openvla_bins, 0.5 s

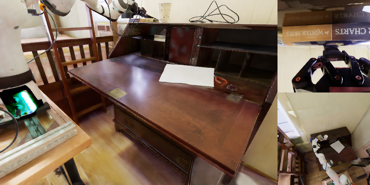R 48 -640 1126, 69 12 71, -63 -37 68, 51. Camera 281, -1 -88 -48

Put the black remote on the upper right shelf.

107 106 73 123 115 125 29
